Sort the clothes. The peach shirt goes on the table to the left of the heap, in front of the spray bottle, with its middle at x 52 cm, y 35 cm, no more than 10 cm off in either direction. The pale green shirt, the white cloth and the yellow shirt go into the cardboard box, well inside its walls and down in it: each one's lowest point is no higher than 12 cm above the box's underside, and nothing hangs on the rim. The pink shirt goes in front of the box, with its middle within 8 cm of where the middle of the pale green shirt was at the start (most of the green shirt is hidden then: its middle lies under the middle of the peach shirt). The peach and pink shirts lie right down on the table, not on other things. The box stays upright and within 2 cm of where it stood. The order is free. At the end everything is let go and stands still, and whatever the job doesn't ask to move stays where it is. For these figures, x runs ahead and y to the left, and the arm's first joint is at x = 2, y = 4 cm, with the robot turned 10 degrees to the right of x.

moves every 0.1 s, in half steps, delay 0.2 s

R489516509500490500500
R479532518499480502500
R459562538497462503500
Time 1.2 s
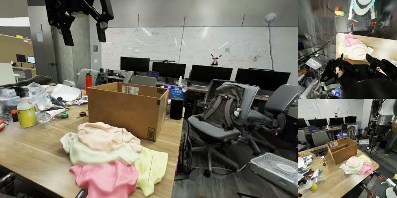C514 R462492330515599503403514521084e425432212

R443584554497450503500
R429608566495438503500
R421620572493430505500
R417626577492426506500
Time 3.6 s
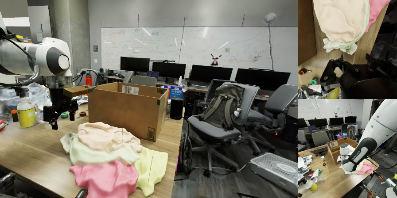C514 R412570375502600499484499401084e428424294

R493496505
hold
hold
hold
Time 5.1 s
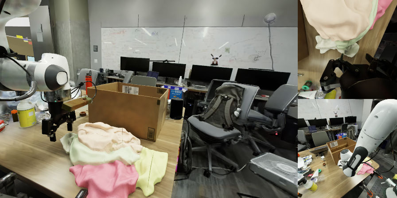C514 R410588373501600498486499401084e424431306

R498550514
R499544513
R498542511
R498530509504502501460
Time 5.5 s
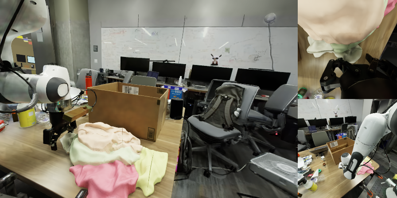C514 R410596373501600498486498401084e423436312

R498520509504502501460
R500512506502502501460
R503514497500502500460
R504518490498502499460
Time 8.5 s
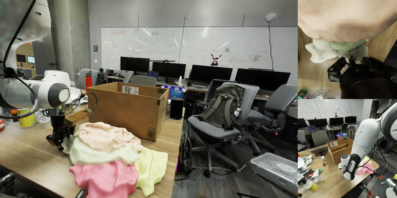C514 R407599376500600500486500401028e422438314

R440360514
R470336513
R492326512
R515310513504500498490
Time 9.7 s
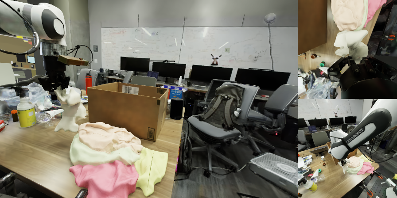C514 R404531384498600499490498400028e431418279

R560296528504492495490
R564304545504492495490
R569310560502492494490
R576334593508492494490
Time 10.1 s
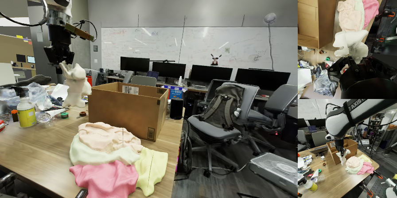C514 R409506388498600499494499400028e433417274

R582354622515490492490
R586396654521488491490
R587428674523488488490
R585458688525488487490
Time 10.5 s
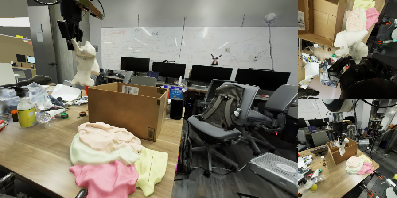C514 R420483404497600508500508400027e433419281

R583474700526488488490
R581482706529488488490
R580484707530488489490
R575508698529488491490
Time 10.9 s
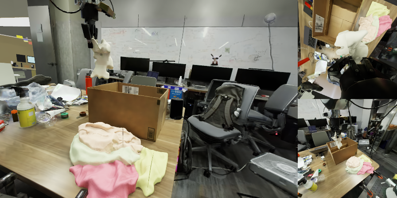C514 R429482426499598517506517402027e433424294

R568530689529488494490
R549578648515492495490
R533614611500496497490
R515640571491498498490
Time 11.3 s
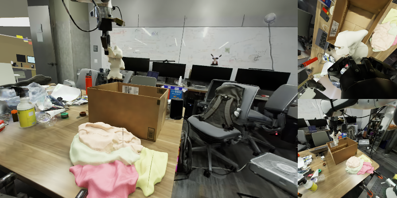C514 R440492451501596527513527405027e435437313

R505650549490498499490
R501652533489500501490
R500650524489500501490
R501648520487500499490
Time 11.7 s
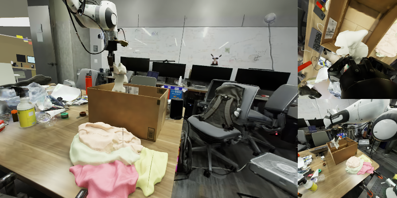C514 R441517456501598519514519403027e436448324

R501650520487500499490
R502642523490500499490
R502636525491500498490
R502606528496500499490
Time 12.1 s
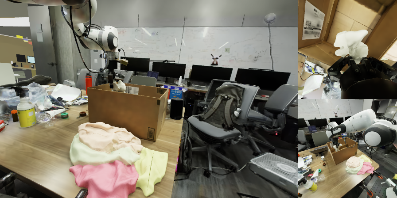C514 R441547455500600507514507401027e436461332

R502580531498500499490
R504552532
R503534530505500497490
R503528527508500497490
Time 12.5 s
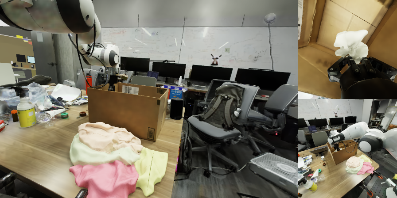C514 R441563455499600502514503401027e437470336

R507538522507500495490
R511554518507500495490
R515568513505502494490
R521582510505502494490
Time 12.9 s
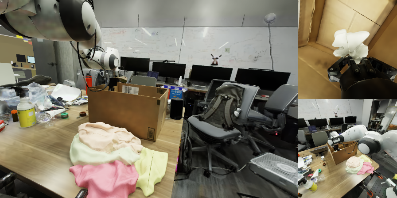C514 R439565457498600505514505401027e436474337

R526594504502502494490
R532604496499502492490
R539614489497502492490
R544604486495504490490
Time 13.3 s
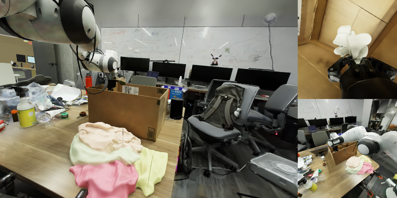C514 R436569461496599510515510402027e436476338

R548594481492504491490
R549590474491504489490
R549590468489504491490
R542582470489502491490
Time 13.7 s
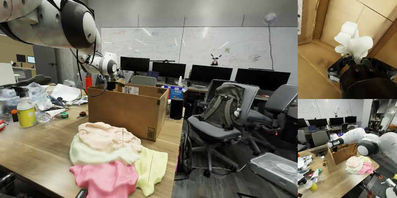C514 R436573462496599511514511402027e436478339

R535560478492502491490
R534548482495502490490
R534544482495502490490
R533542484495502490490
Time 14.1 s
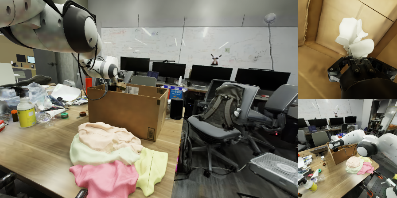C514 R437576460496600509514510401027e437480339

R534540485495502490540
R534540485495502490540
R534538485495502490540
R529526491498500490535
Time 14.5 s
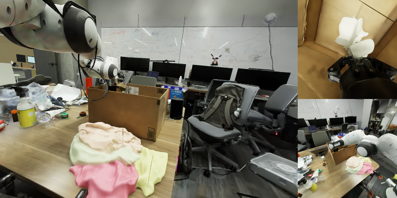C514 R439580459497600507513508401040e437482339

R514496505501500493527
R499472513504498495518
R493464515505500497509
R492470509
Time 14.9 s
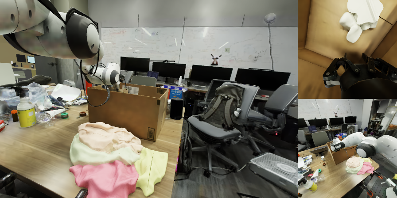C514 R442586457500600506513506401070e438484340

R493480502
R498494496
R502504491
R504508490
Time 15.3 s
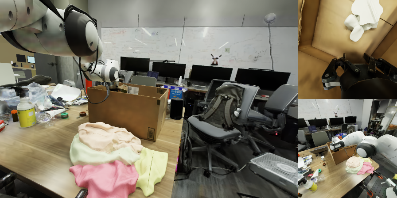C514 R441581459500600508514508401071e437482339

R502506491
R501502496
hold
hold
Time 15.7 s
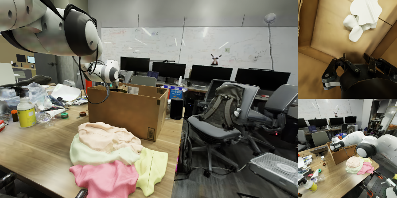C514 R442582458501600507513507401071e437482339

hold
hold
hold
hold
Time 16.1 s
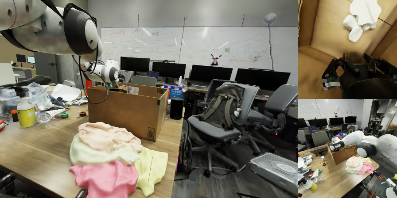C514 R442582458501600507513507401071e437481339

hold
R498478499
R497456497
R497410492
R495374488
R494338479
R492318469
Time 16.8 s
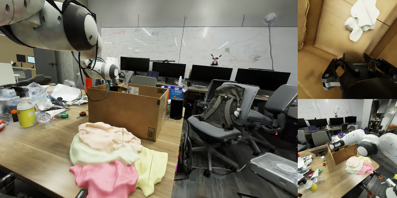C514 R442573460501600509513509401071e437476338

R491308465
R489308464
R488318450496498502490
R489328437496498502490
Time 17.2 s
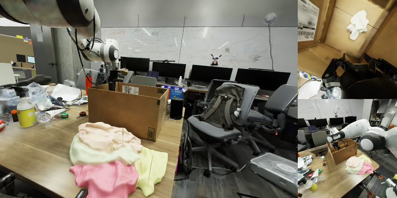C514 R441545458501600510513509401071e437462333

R488376392495498503492
R488418349490496502500
R488468309490496502500
R488496288490494502500
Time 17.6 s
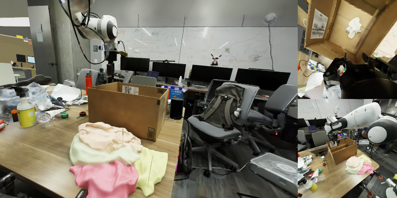C514 R441522449501600509513509401061e437447322

R487524271490494502500
R487558247485492502500
R488604243482490500500
R488632248482490500500
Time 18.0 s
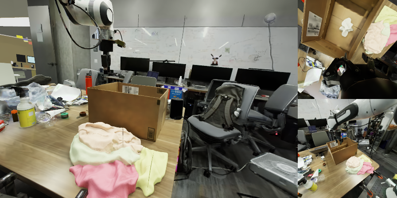C514 R440513427501599511514510401061e436429303

R490656277484490500500
R492652318492490501500
R495630366497490500500
R497614402500490500500
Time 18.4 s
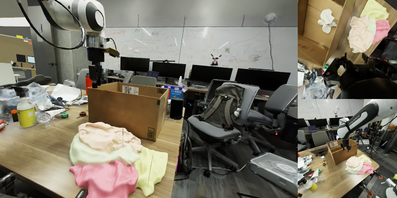C514 R438535393501600500516500401061e436420286

R499584438502492501500
R500560463503492500500
R501526490504492501500
R502504510504494501500
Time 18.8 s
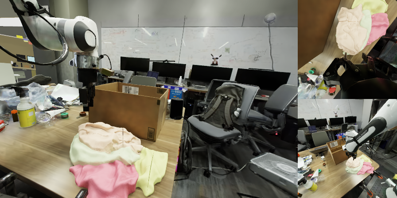C514 R437553377501600498517498402061e436419283

R503490521504494501500
R503484527504494501500
R503484527504494501500
R502484525504494501500
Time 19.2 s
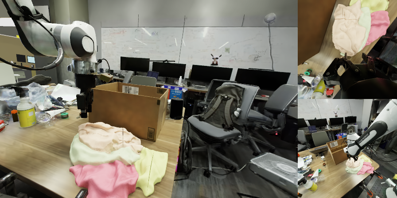C514 R437555375501600498518498402061e436419282

R500486524
R501490520
R498496514
R499500507
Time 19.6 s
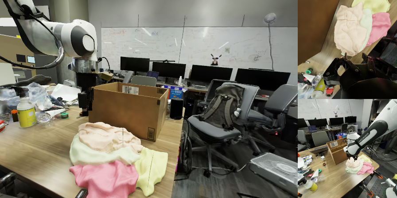C514 R438553378501600500520500402061e436419282

R499504502
R498506499
R498506499
R498506499
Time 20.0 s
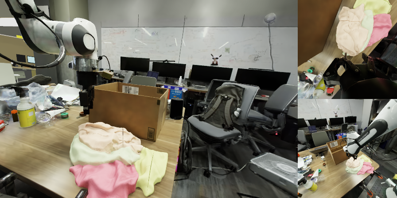C514 R438553378501600501521500402061e436419282

R497506500
R497504500
hold
hold
hold
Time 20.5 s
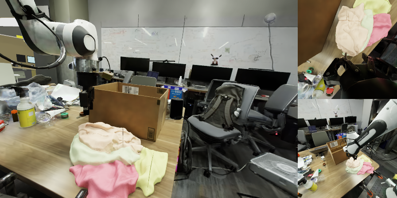C514 R438554378500600500521500402061e436419283

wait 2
R501522498
R503544500
R504576498
R506600502503502500500
R507612501
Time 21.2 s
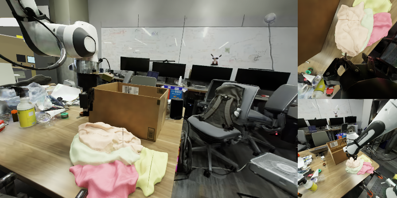C514 R438558378500600499521499402061e437421288

R508616499
R508600499
R507584501
R506564502
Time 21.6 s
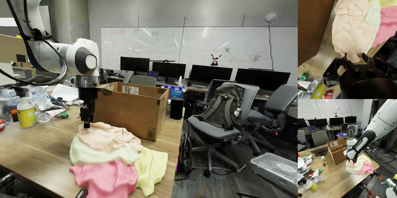C514 R438572378499600498520498402061e437425296

R506552505
R508546507
R509544508
R509532508505500497460
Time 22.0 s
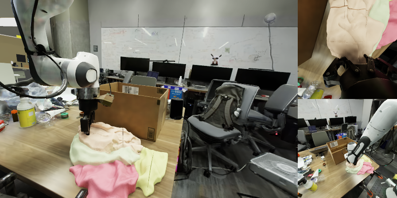C514 R437581377499600498520498402061e438429303

R511522509505500497460
R511510509505500497460
R509504508504500495460
R509502505504500495460
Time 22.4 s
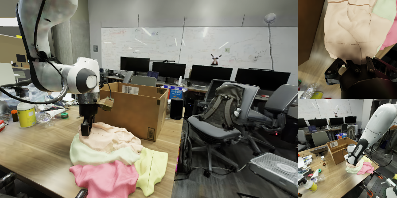C514 R437585378499600498520499402042e438431306

R509504505503500497460
R509504505503500497460
R509504502
R507502501
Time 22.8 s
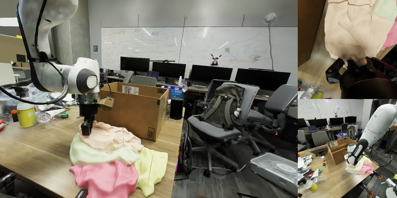C514 R438585378499600499520499402042e438431307

R504502498
hold
hold
hold
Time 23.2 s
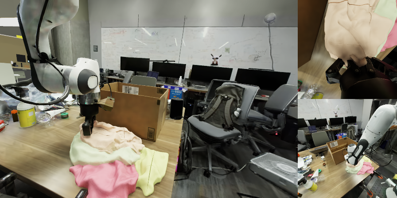C514 R439585379500600500520500402042e438431307

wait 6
R488490495506500478490
R475478492508500457490
R464460490511500451490
R452444488510500455490
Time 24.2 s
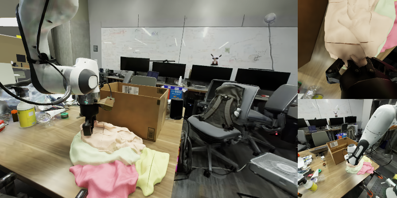C514 R440585379509600501520499402042e435431306

R462410488507502477490
R482378490502502494490
R500334494499504510490
R509300492498504517490
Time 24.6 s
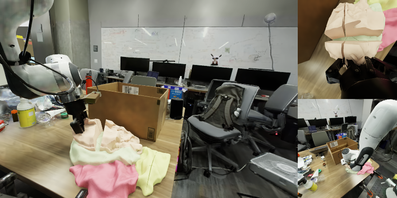C514 R433580379526596505521499402042e427428301

R503280487496500526490
R492274482495498527490
R483276480495496530490
R478280483495496530490
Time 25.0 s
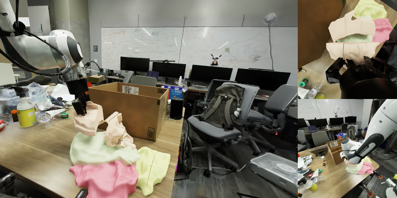C514 R436554380520598503518500402041e432420285

R451292489495496530490
R427304495494498532490
R378350503496508526490
R338392510498516517490
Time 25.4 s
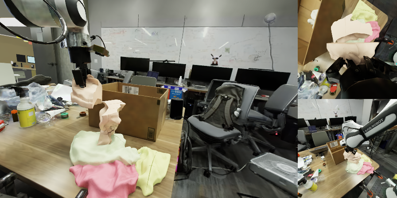C514 R434525380508600502516500401041e438416269

R307442512496522510490
R290476513495526506490
R304494515493526505490
R321500519493524505490
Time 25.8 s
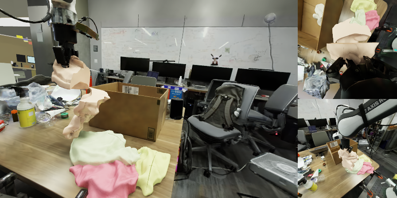C514 R412513381502600503507503400041e436416267

R360498518495520506490
R389492518495516506490
R427486511496510507490
R452480506496506507490
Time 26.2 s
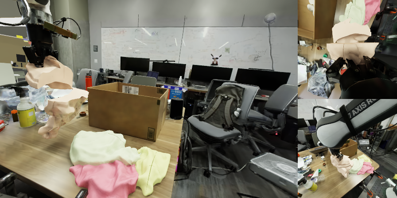C514 R390516383503600501496502400041e431417274

R469478499496502507490
R474476496498502506490
R476476495498500506490
R476478495498500506490
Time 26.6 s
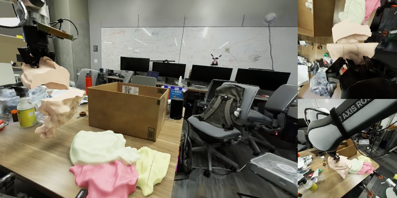C514 R388516385503600502493502400041e429418277

R480480493496500505490
R485486493
R493492496
hold
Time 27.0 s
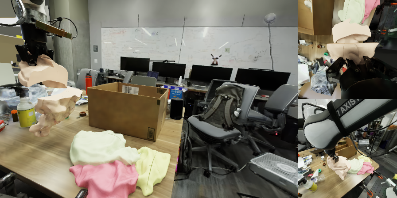C514 R385514384501600500493500400041e429418276

hold
R503504500
R503504500
R503504500
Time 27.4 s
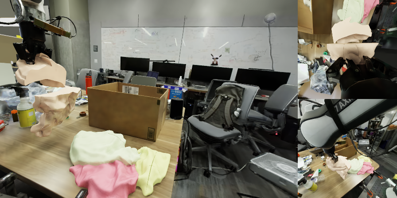C514 R384513384501600500493500400041e428418276

R503504500
R503504500
R503502500
hold
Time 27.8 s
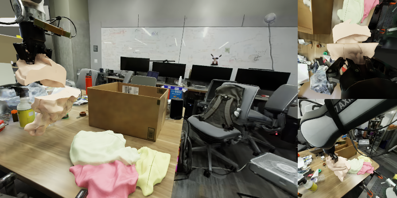C514 R384513384501600500493500400041e428418277

hold
R503524500
R502548501
R502588501
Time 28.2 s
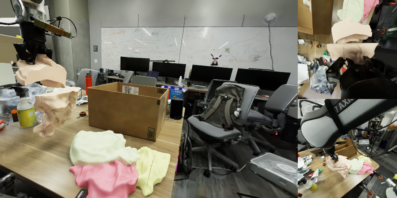C514 R385513384501600499493500400041e428418277

R502622504
R489634504
R478632504
R454606505
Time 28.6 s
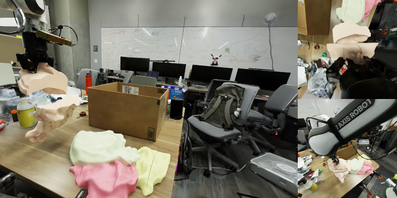C514 R385527384501600499492499400041e426419281

R435582507
R420564507
R413556506
R409556511
